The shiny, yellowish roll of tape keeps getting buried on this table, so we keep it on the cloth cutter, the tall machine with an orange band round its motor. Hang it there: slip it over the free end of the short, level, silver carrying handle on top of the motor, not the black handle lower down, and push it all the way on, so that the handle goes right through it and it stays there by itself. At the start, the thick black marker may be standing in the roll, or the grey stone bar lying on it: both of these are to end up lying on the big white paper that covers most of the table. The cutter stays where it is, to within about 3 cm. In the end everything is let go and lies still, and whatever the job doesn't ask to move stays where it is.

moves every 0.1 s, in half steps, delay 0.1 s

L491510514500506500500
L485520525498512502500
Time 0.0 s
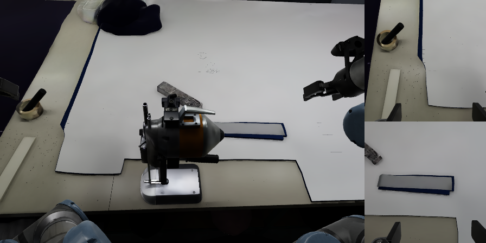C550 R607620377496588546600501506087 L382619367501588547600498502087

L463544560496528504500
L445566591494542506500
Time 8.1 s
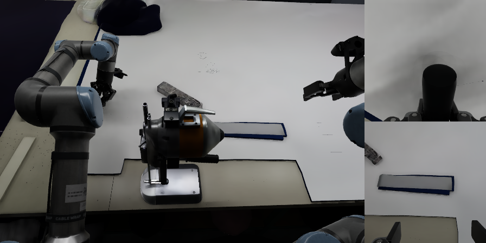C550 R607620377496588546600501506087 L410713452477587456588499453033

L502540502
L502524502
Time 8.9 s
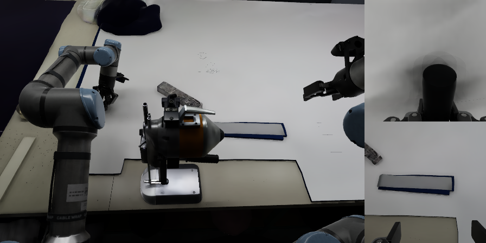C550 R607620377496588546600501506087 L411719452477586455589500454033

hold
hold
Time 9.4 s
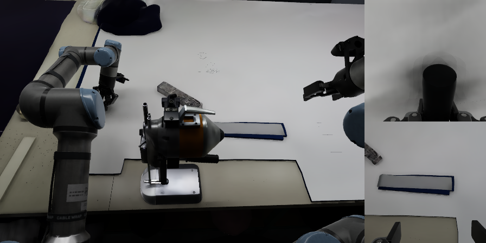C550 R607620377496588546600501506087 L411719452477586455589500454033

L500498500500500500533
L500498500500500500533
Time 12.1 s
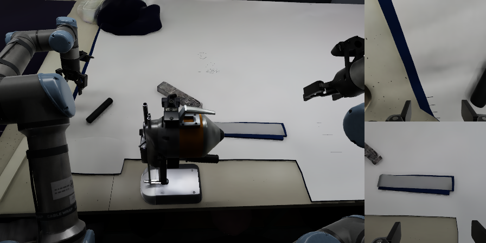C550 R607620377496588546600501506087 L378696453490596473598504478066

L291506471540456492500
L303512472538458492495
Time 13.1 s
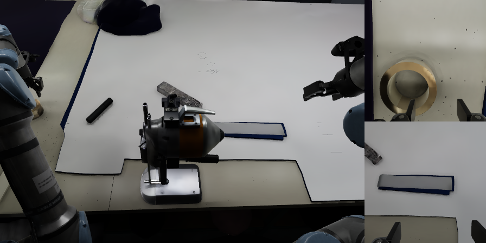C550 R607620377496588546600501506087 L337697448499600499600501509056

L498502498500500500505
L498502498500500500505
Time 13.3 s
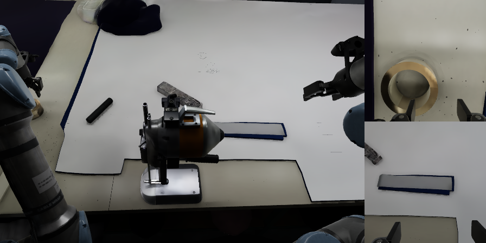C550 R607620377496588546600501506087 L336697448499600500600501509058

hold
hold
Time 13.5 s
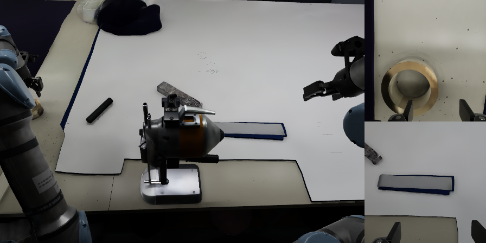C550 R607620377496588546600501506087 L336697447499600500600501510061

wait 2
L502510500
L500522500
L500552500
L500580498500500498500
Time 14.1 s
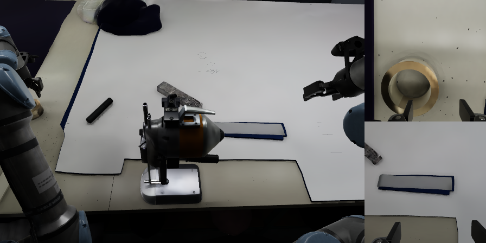C550 R607620377496588546600501506087 L336698447499600500600501509061

L500602498
L500612498
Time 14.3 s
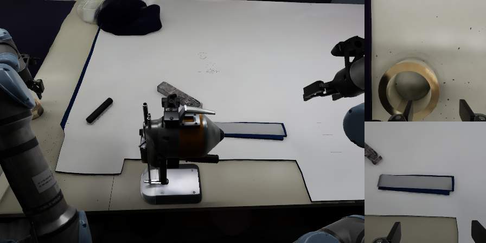C550 R607620377496588546600501506087 L336702447499600500600501509061

L500606498
L500596498
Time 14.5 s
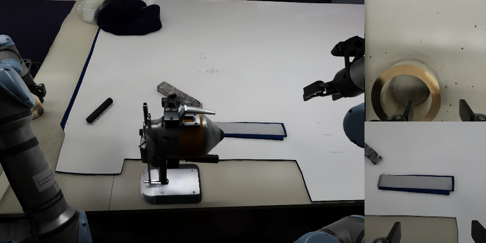C550 R607620377496588546600501506087 L336708447500600500600500509061

L500574498
L500554498
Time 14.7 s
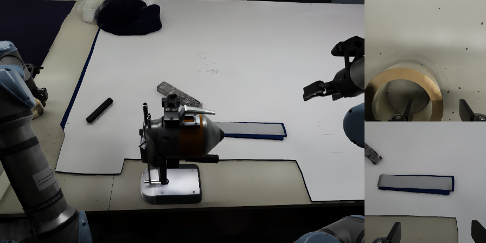C550 R607620377496588546600501506087 L336714447500600500600500509061

L500536500500500500460
L500522500500500500460
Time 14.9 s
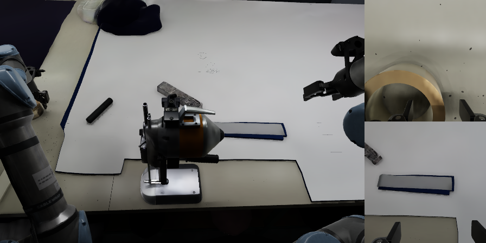C550 R607620377496588546600501506087 L336717447500600500600500509061

L500514500500500500460
L500510500
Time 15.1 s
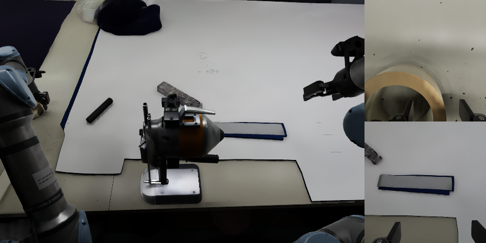C550 R607620377496588546600501506087 L336719447500600500600500509053

L500506500498500498460
L502506500498500498468
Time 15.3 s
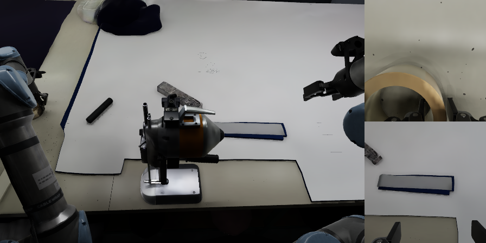C550 R607620377496588546600501506087 L336719447500600500600500509026

L502504500498500498479
L500500500500500500479
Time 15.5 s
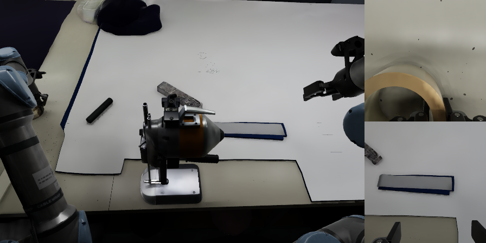C550 R607620377496588546600501506087 L336720447500600500600500509020

L500498500500500500481
L500498500500500500481
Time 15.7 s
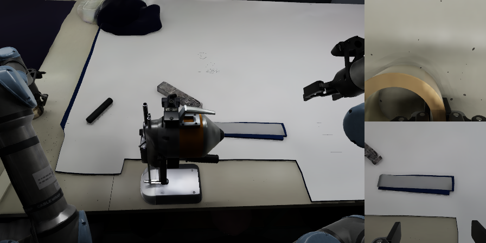C550 R607620377496588546600501506087 L336720447501600500600499509019

L500498500500500500481
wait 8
R494498502 L500488500
R490496501500500502500 L500478500
R476492505500502504500 L512444499
R464488506502504508500 L524414497
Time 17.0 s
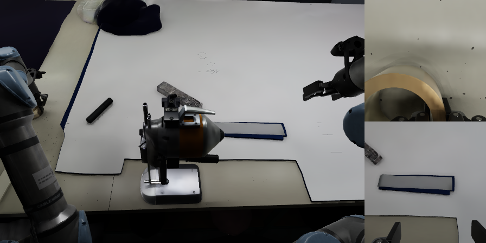C550 R607619377496588546600501506087 L336719447501600499600499509019

R445482509501506512500 L554384493500496500490
R431478512501506514500 L585364488498494498490
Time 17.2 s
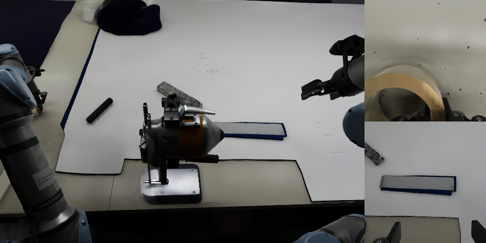C550 R605619377495588547600502505087 L337714447501600499600499510019

R415472516503508518500 L619358482492486496490
R403468519503508520500 L647360476486478491490
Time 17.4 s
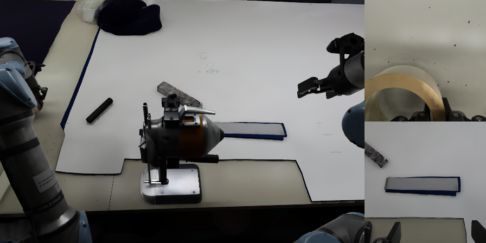C550 R601618378493588547600505504087 L341707446501600499599499511019

R395466521503510520500 L670368473481468487490
R389464520503510522500 L684376470477460485490
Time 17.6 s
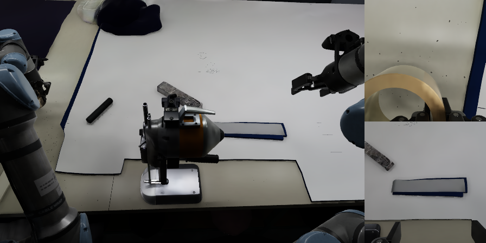C550 R596616379491587548600509502087 L350698445503600497599498515019

R387464520503510522500 L690380468475456483490
R387464520503510522500 L694384466473454483490
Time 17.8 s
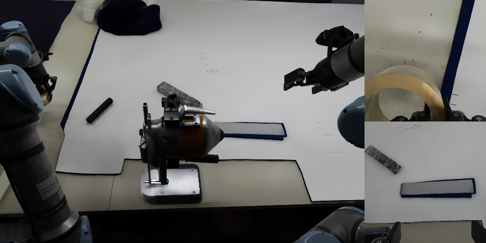C550 R589614380488587548599514500087 L360691443506599492597496523019

R385462520503510522500 L696384466473454483490
R385462520503510524500 L698384466473452483490
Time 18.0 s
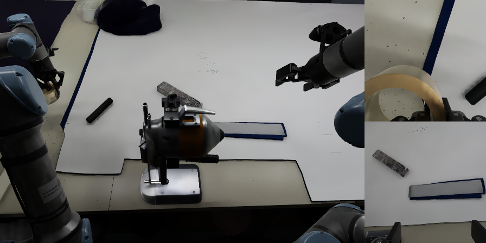C550 R582612382485586549598518498087 L372684441511599488594493532019

R385462520503510524500 L700384466473452483490
R385462520505510524500 L700386466473452481490
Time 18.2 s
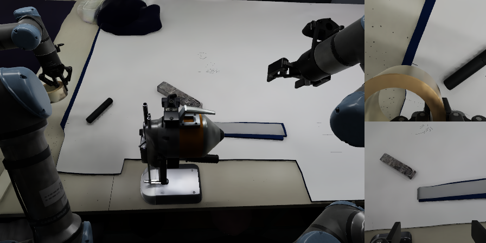C550 R575610383482585550597523496087 L384677439516597483590492542019

R385462520505510524500 L700386464471452480490
R385462520505510524500 L700386464471452480490
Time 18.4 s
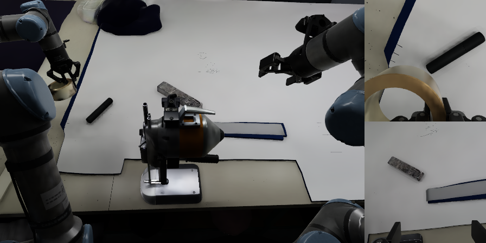C550 R569607384479583551596528495087 L396670437522595480585491551019

R385462520503510524500 L700386466471452480490
R385462520503510522500 L700384466471452480490
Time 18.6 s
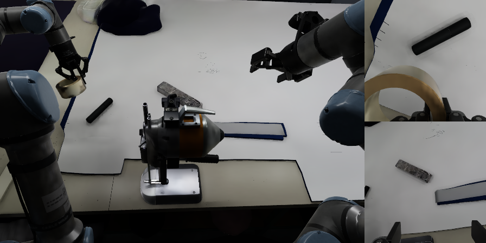C550 R562605385476582552594533493087 L408664435528593477579491560019

R385462520503510522500 L698384466471452480490
R385462520503510522500 L698384466471452480490
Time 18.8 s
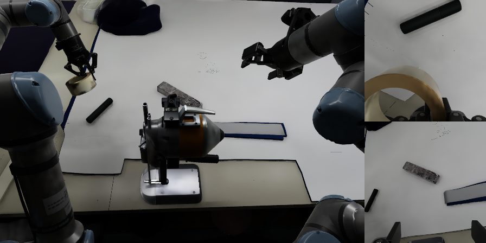C550 R555603386473580553592537491087 L419657433534590474572492568019

R385462520503510524500 L698384466471452480490
R385462520503510524500 L700386466471452482490
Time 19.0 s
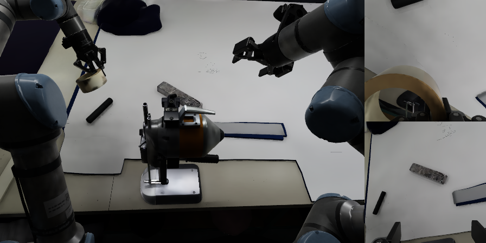C550 R548601388470579554590542489087 L431650432541587473565494576019

R385462520503510524500 L700386466473452483490
R385462520503512524500 L700386466473452481490
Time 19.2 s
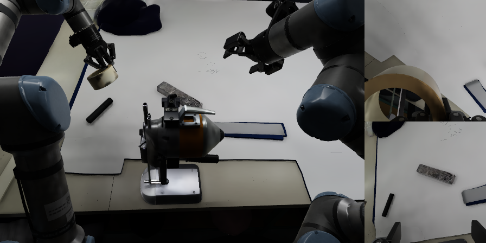C550 R541599389468577555588546488087 L443643430547584472557496582019

R385462520503512524500 L700384466473452481490
R385462520503512524500 L698384468471452480490
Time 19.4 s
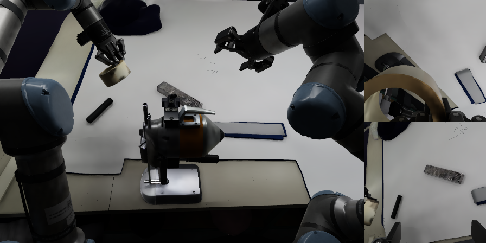C550 R534596390465575556585550486087 L455637428553580472548499588019

R391464520503510522500 L698384468471452480490
R395466519503510520500 L698384468471452480490
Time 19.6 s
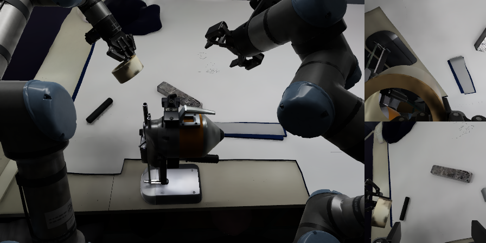C550 R528594391463573558582555484087 L467630426559577474539502592019

R409470517503508518500 L692388468473454481490
R421474514503506516500 L688390470473456481490
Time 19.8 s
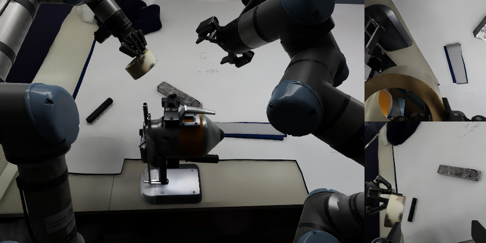C550 R521592392461571559579558483087 L479623424564573475529507595019

R439480511503504512500 L656410474479464485490
R454484508501504510500 L625428476481472487490
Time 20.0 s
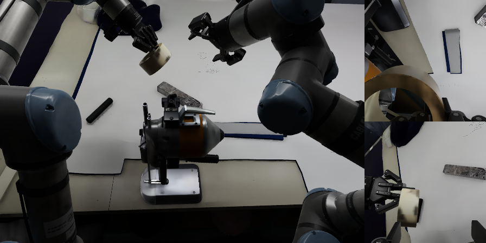C550 R516591393459569560577561482087 L490616423569569478520511597019

R470488504502502506500 L583452484488482491490
R480492503 L551470489492488494490
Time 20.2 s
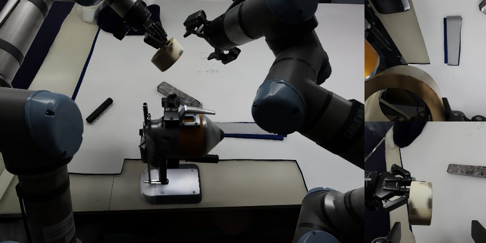C550 R513590394458568561576563482087 L498612421572566480514514598019

R488496501 L528484493496494498490
R494496502 L514492497
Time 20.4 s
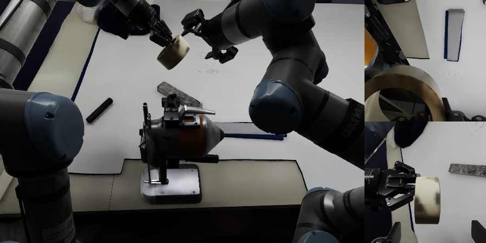C550 R512589394458567561575564482087 L502610421574565481512516598019

R496498502 L508498498
L506498498
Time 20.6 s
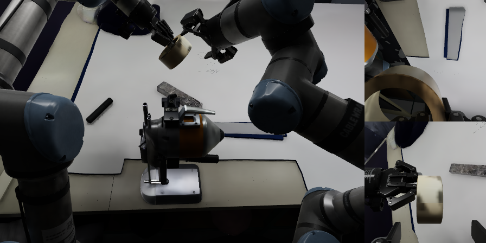C550 R512589394458567561575564482087 L503609420574564481511517598019

hold
hold
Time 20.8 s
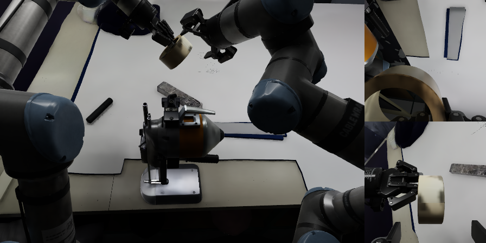C550 R512589394458567561575564482087 L503609420574564481511517598019

hold
hold
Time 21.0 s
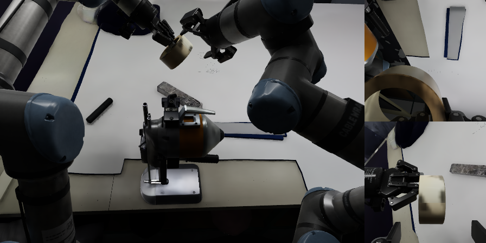C550 R511589394458567561575564482087 L503609420574564481511517598019

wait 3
R496508506
R491514514498502502500
R480532533
